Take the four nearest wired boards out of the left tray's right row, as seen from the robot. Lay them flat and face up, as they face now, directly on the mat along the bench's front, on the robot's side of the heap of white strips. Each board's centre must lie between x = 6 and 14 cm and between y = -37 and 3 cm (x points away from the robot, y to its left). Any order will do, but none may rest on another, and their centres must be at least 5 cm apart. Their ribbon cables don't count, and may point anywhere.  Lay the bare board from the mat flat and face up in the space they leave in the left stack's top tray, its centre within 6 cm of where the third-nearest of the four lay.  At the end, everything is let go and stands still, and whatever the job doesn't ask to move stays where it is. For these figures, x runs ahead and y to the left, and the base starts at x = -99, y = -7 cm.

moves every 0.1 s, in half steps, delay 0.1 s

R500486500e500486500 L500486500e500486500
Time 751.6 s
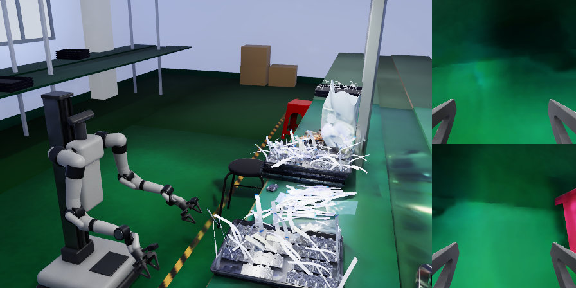C520 R425803636566565462468479408089e318749686 L472806768574566487464523410090e359750799

R500472500e500472500 L502468495e501472497
R500460500e500460500 L503458497e501460497
R499456498e500458500 L501454497e502456499
R499456498e500456500 L501456497e500456500
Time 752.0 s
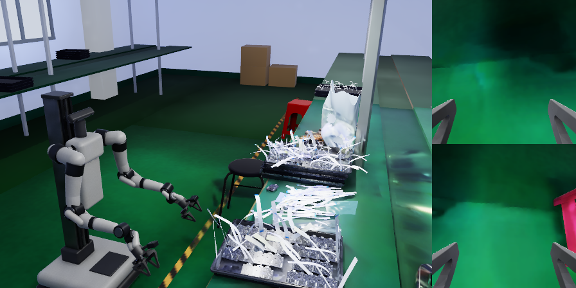C520 R425798636566565462468479408089e318745686 L472801768574566487464523410090e359746799

R502456499e500456500 L501454497e499456498
R502456499e500456500 L501456497e499456498
R500456500e501456502 L500454496e499456498
R500456500e501458502 L501454497e502456499
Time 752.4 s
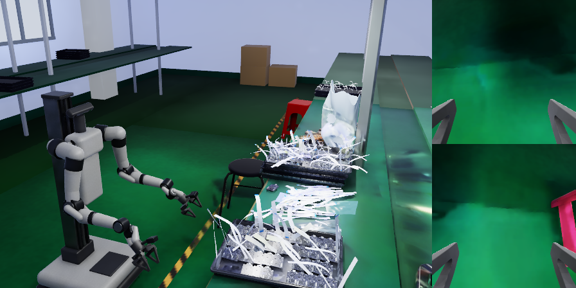C520 R425791636566565462468479408089e318738686 L472794768574566487464523410090e359739799

R500458500e501456502 L501454497e502456499
R500456500e500456500 L501454497e501456497
R500456500e500456500 L501454497e501456497
R500458500e501458502 L501454497e501456497
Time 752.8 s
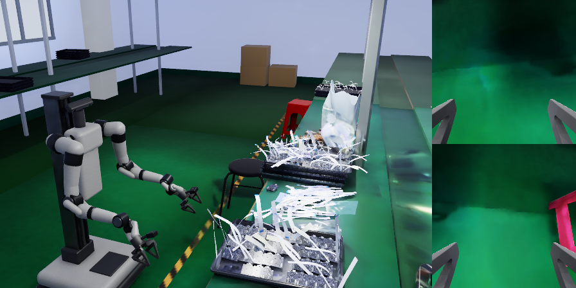C520 R425784636566565462468479408089e318731686 L472787768574566487464523410090e359732799

R500458500e501458502 L501454497e501456497
R501458502e500458500 L501454497e502456499
R500456500e500456500 L500454496e501456497
R500456500e500456500 L501454497e501456497
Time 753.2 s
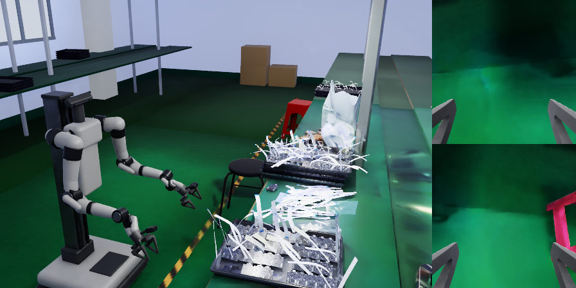C520 R425777636566565462468479408089e318724686 L472780768574566487464523410090e359725799

R500456500e501456502 L501454497e501456497
R500456500e501458502 L500454496e501456497
R500456500e500458500 L500456496e501458497
R503456501e502458499 L501454497e502458499
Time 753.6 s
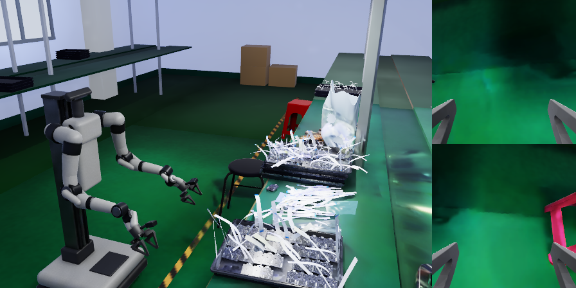C520 R425770636566565462468479408089e318717686 L472773768574566487464523410090e359718799

R503454501e503456501 L503454497e502456499
R502456499e501456502 L501454497e501456497
R500456500e501456502 L501454497e499456498
R500456500e500456500 L500454496e499456498
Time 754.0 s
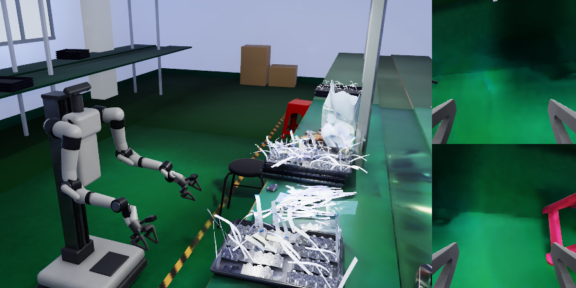C520 R425763636566565462468479408089e318710686 L472766768574566487464523410090e359711799

R500456500e500456500 L500454496e501456497
R500456500e501456502 L501454497e502456499
R500456500e501458502 L501454497e502456499
R503456501e501458502 L501454497e501456497
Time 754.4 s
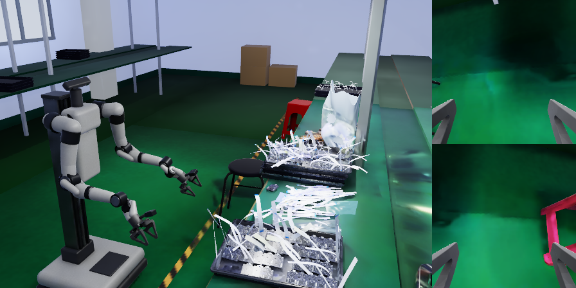C520 R425756636566565462468479408089e318703686 L472759768574566487464523410090e359704799

R503456501e502456499 L501454497e501456497
R500456500e500456500 L503454497e501456497
R499456498e500458500 L503454497e501456497
R500458500e501458502 L500454496e502456499
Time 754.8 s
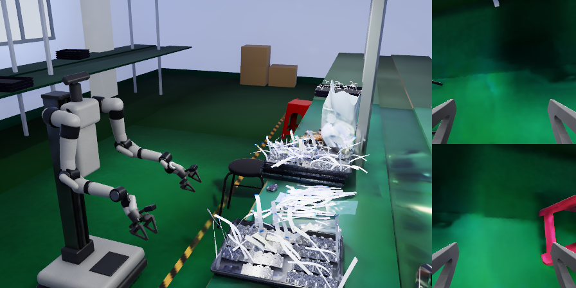C520 R425749636566565462468479408089e318696686 L472752768574566487464523410090e359697799

R502456499e501456502 L499456498e500456500
R501456502e500456500 L501454497e499456498
R501456502e500456500 L501454497e501456497
R500456500e501458502 L501454497e501456497
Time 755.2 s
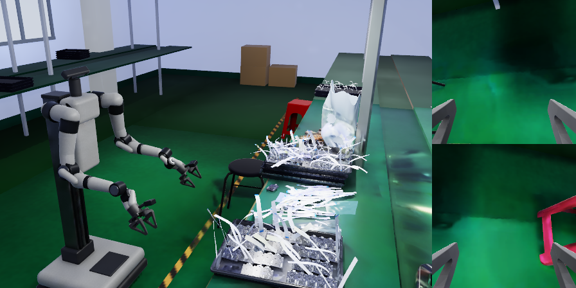C520 R425742636566565462468479408089e318689686 L472745768574566487464523410090e359690799

R500456500e501458502 L501454497e501456497
R502456499e500456500 L500454496e501456497
R502456499e500456500 L500454496e501456497
R500456500e500458500 L502454495e501456497
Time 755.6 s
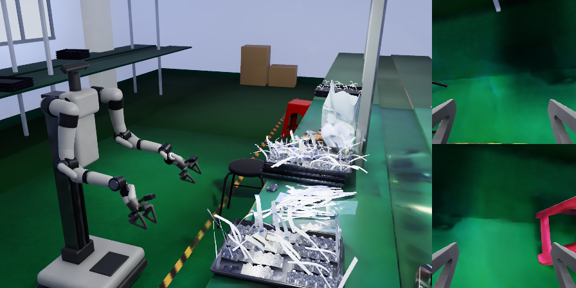C520 R425735636566565462468479408089e318682686 L472738768574566487464523410090e359683799

R501456502e501458502 L503454497e502456499
R500458500e501458502 L501454497e502456499
R500456500e501456502 L501456497e499456498
R500456500e500456500 L502454499e499456498
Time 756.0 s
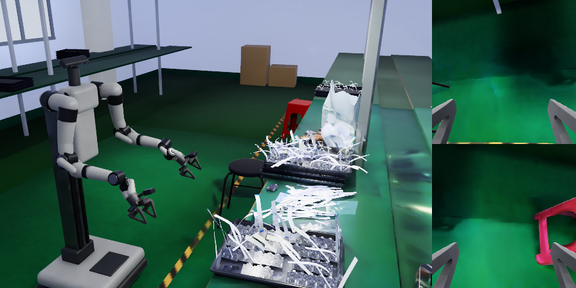C520 R425728636566565462468479408089e318675686 L472731768574566487464523410090e359676799

R500456500e500456500 L501454497e499456498
R502456499e503456501 L500456496e500456500
R502456499e503456501 L501454497e500456500
R500462500e500462500 L501460497e499462498
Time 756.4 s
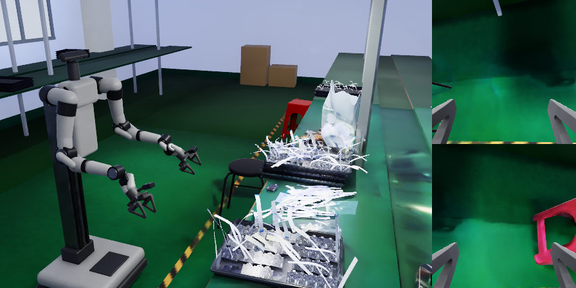C520 R425721636566565462468479408089e318669686 L472724768574566487464523410090e359670799

R501476502e500476500 L501474497e499476498
R500488500e501488502 L501486497e501486497
Re503492503 L502494499e501490497
Re503492503 L502494499e501490497
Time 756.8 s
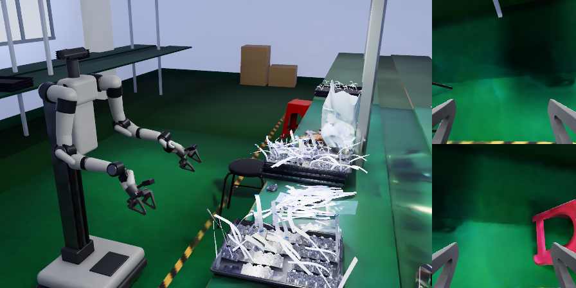C520 R425718636566565462468479408089e318666685 L472721768574566487464522410090e359667800

Re503492503 L500496500e501492497
L500496500
L502496499
L502494499
L499496498
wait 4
R492500501 L497486499503508503465
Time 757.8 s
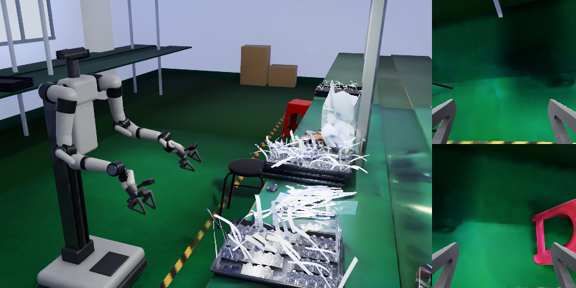C520 R425718636566565462468479408089e317667686 L472721768574566487464523409090e359667801

R484500504 L497474497507516508465
R464504507 L493450494514530514479
R448510509 L493426492520540518500
R430516513 L495408493522546518500
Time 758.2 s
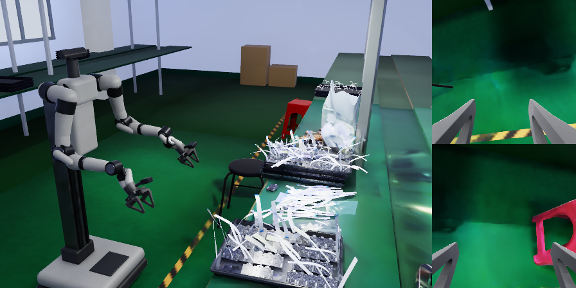C520 R421718638567564463469479407089e312668687 L469714767563575481446525420054e364661809

R421516511e430520529 L497406499524548519500
R418516514e425518533 L494412500525548521500
R420516519 L494410500525548521500
R420516519 L496404501525548521500
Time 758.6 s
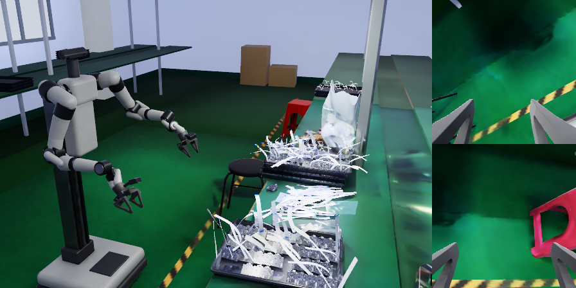C520 R406719641566564462468478408089e298671691 L466698765543587475418525448054e376642821

R417516518 L497402503527546520500
R419514518 L502400506526546518500
R422514521 L504402505525546516500
R424512520 L501400504523546517500
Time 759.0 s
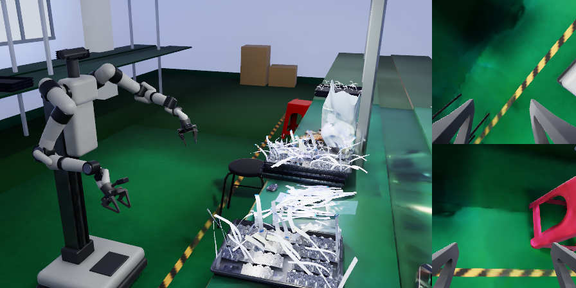C520 R391721643566565461467478408089e284671696 L463682763519596480403516482054e386619824

R427512521 L498402501524546519500
R435510520 L498406501524546519500
R442510517 L497408497524546519500
R454506515 L494422489519540516500
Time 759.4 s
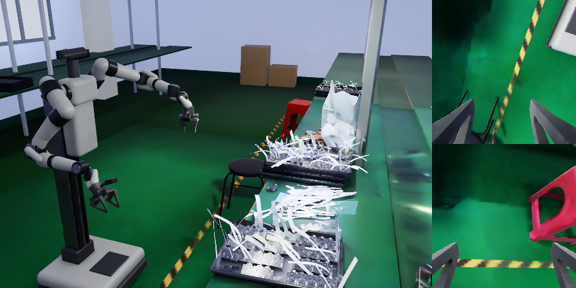C520 R378722647565565461468478408089e273669701 L461665764500600493401501516054e390602821

R464506511 L494436489516534515500
R475504507 L494458496512522510500e507454472
R482502504 L495474498509516507500e502454476
R493498503 L500482496503508503500
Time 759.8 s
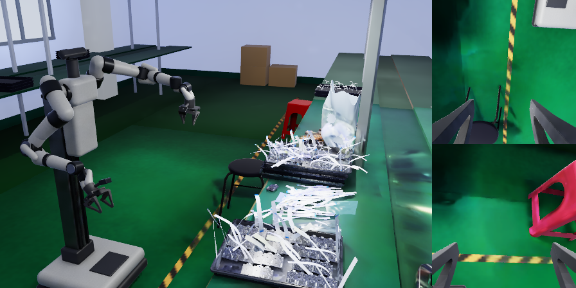C520 R372724648565565462468478408089e268668703 L459657764491600503406490532054e391594816

L506484493
L500492496
L500496496
L501498497
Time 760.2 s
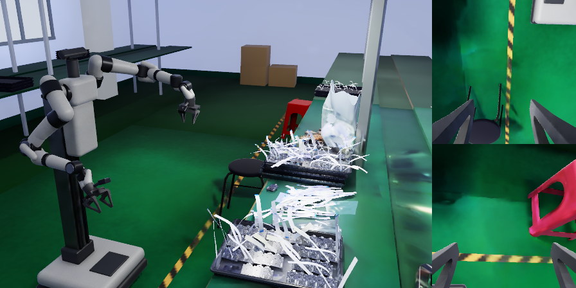C520 R372723648565565462468478408089e268667704 L460655763492600503406492533054e391592815

L499498498
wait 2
B505499500
B510499500
B515499500
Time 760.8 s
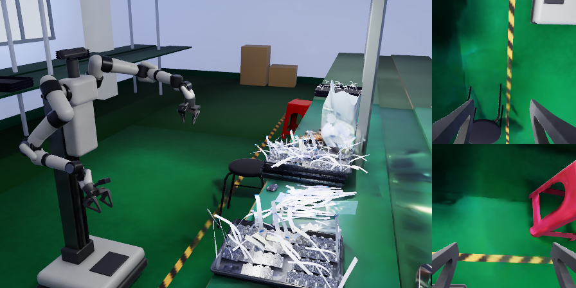C520 R372723648566565462468479408089e269667703 L460655763492600503406492533054e392592815

B518498500
B519498499
B519498499
B519498500
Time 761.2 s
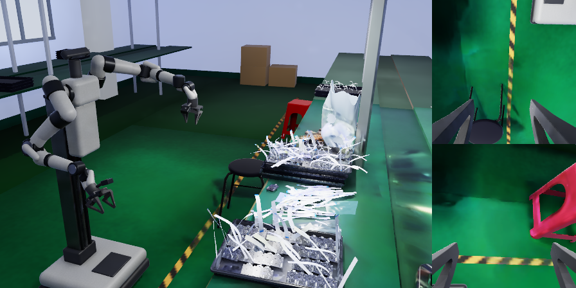C520 R377723646566565462468479408089e272667702 L465655761492600503406492533054e396592813

B519498500
B519497500
B519497500
B519497500
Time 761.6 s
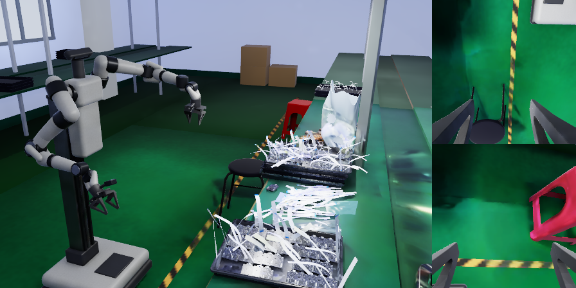C520 R381723644566565462468479408089e277667700 L469655759492600503406491533054e400592811

B519497500
B519498500
B519498500
B519498500
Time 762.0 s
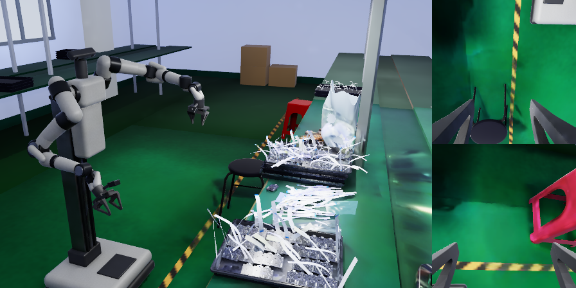C520 R386723642566565462468479408089e281667697 L474655757492600503406491533054e405592809

B519498500
B518497500
B518497500
B518497500
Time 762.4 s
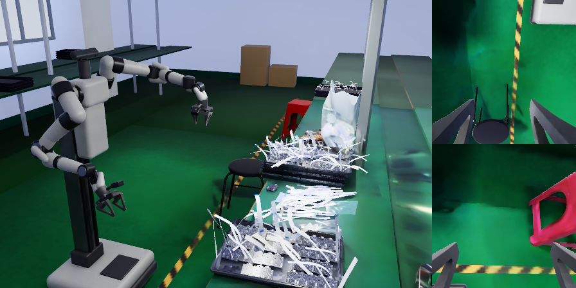C520 R390723640566565462468479408089e286667695 L478655755492600503406491533054e409592807

B519498500
B519498500
B519498500
B519497500
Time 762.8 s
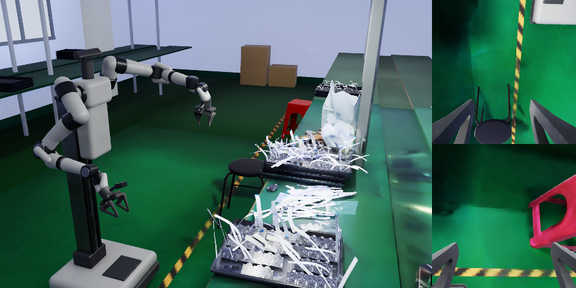C520 R394723638566565462468479408089e290667693 L483655753492600503406491533054e414592805

B519497500
B519497500
B519498500
B519498500
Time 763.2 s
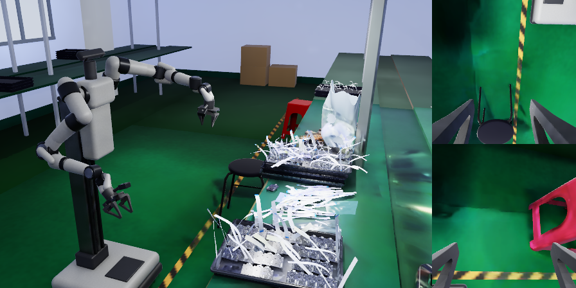C520 R399723636566565462468479408089e295667691 L487655751492600503406491533054e418592803

B519498500
B519498500
B519497500
B519497500
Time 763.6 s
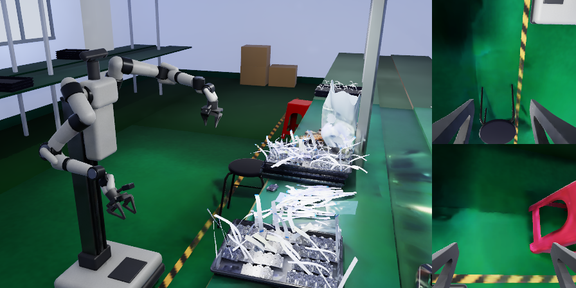C520 R403723634566565462468479408089e299667689 L492655749492600503406491533054e423592801

B519497500
B519497500
B519498500
B519498500
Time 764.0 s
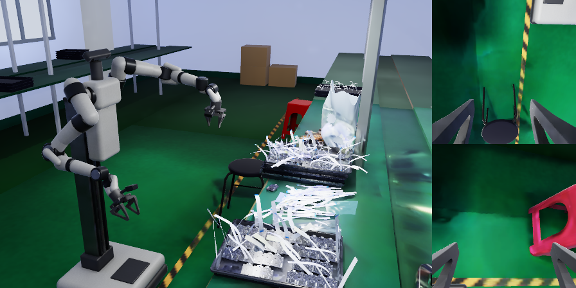C520 R408723632566565462468479408089e304667687 L496655746492600503406491533054e427592798

B519498500
B519498500
B519497500
B519497500
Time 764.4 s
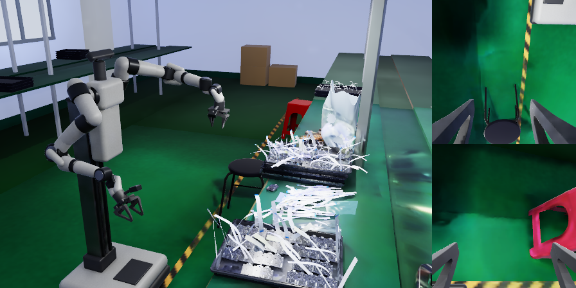C520 R412723630566565462468479408089e308667685 L501655744492600503406491533054e432592796

B519497500
B519497500
B519498500
B519498500
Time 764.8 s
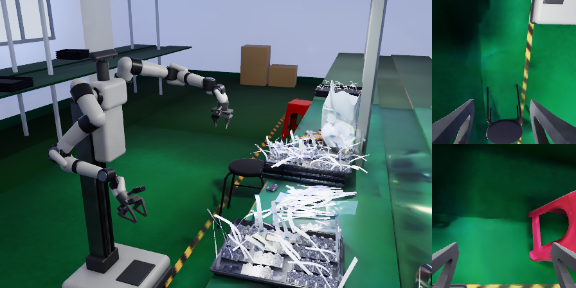C520 R417723627566565462468479408089e313667683 L505655742492600503406491533054e436592794

B519498500
B519498500
B519497500
B519497500
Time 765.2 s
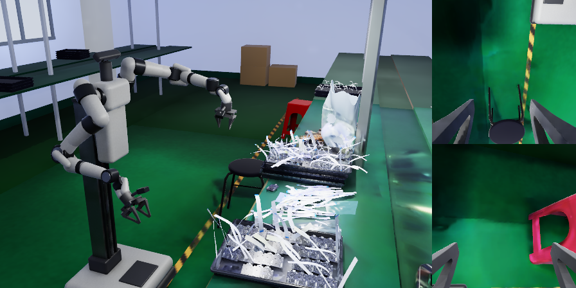C520 R421723625566565462468479408089e317667681 L510655740492600503406491533054e441592792

B519497500
B519497500
B519498500
B519498500
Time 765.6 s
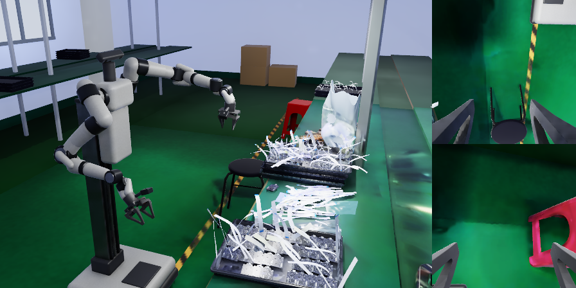C520 R426723623566565462468479408089e322667678 L514655738492600503406491533054e445592790

B519498500
B519498500
B519497500
B519497500
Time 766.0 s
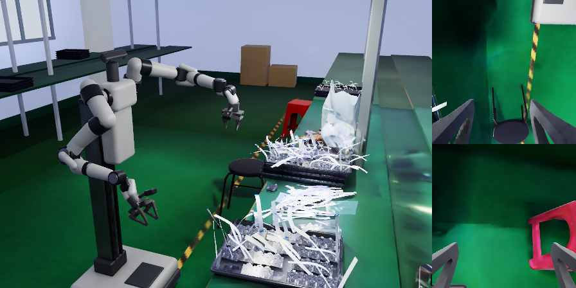C520 R430723621566565462468479408089e326667676 L519655736492600503406491533054e450592788

B519497500
B519498500
B518498500
B518498500
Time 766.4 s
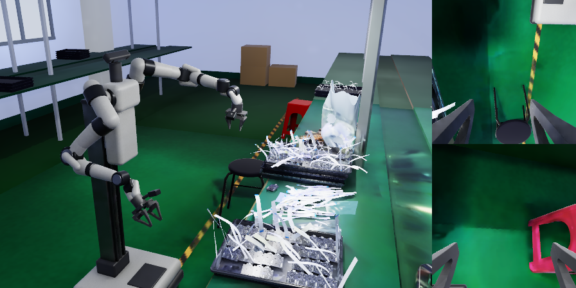C520 R435723619566565462468479408089e331667674 L523655734492600503406491533054e454592786

B518497500
B519497500
B519497499
B519498500
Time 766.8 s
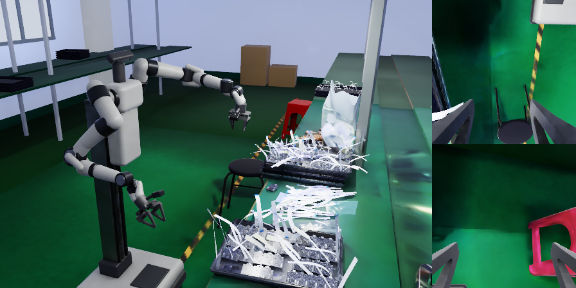C520 R439723617566565462468479408089e335667672 L527655732492600503406491533054e459592784

B519498500
B519498500
B519497500
B519497500
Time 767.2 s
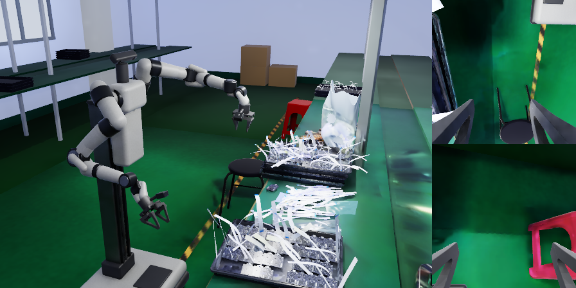C520 R444723615566565462468479408089e340667670 L532655730492600503406491533054e463592782

B519497500
B519498500
B519498500
B519498500
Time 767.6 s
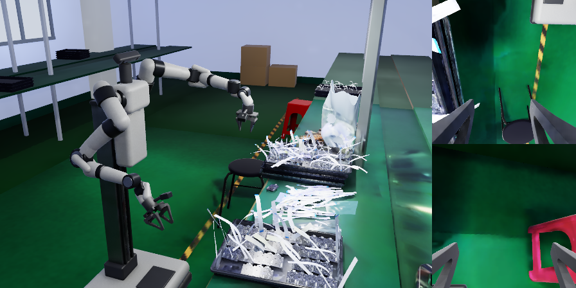C520 R448723613566565462468479408089e344667668 L536655727492600503406491533054e468592779

B519498500
B519497500
B519497500
B519497500
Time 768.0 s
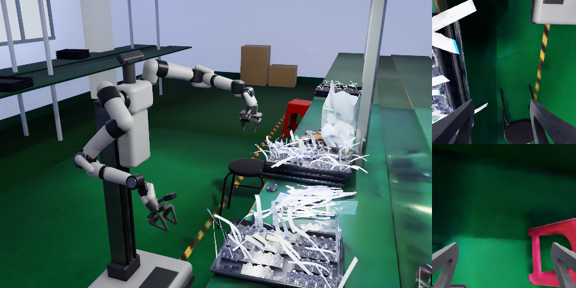C520 R453723611566565462468479408089e349667666 L541655725492600503406491533054e472592777

B519497500
B519498500
B519498500
B519498500
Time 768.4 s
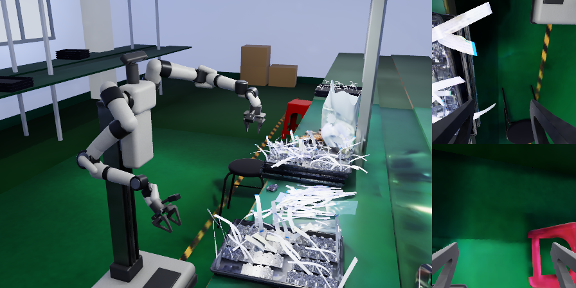C520 R457723608566565462468479408089e353667664 L545655723492600503406491533054e477592775

B519498500
B519497500
B519497500
B519497500
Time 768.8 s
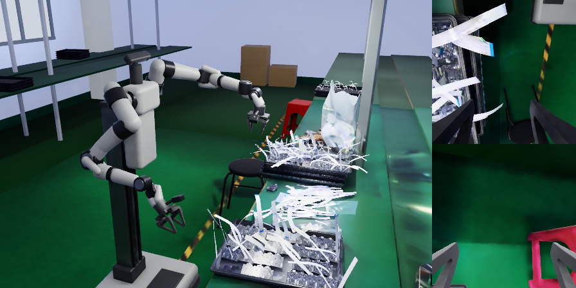C520 R462723606566565462468479408089e358667662 L550655721492600503406491533054e481592773

B519497500
B519498500
B519498500
B519498500
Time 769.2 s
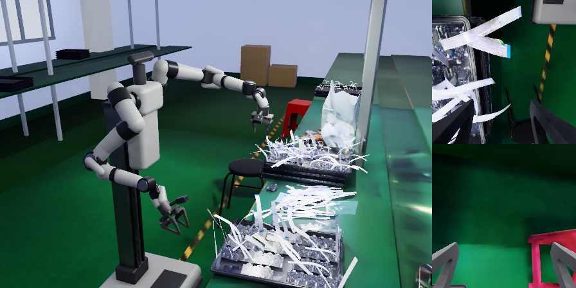C520 R466723604566565462468479408089e362667659 L555655719492600503406491533054e486592771

B519498500
B519497500
B519497500
B519497500
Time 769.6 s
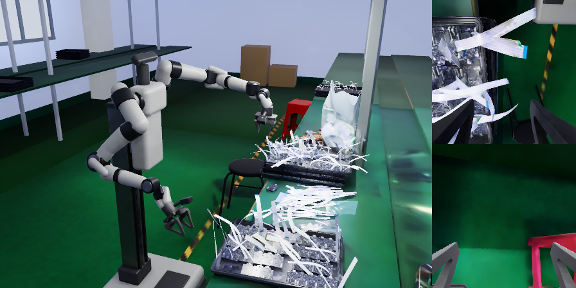C520 R471723602566565462468479408089e367667657 L559655717492600503406491533054e490592769

B519497500
B519498500
B519498500
B519498500
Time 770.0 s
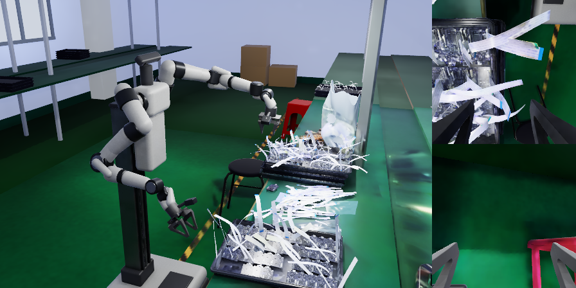C520 R475723600566565462468479408089e371667655 L564655715492600503406491533054e495592767

B518498500
B518497500
B518497500
B519497500
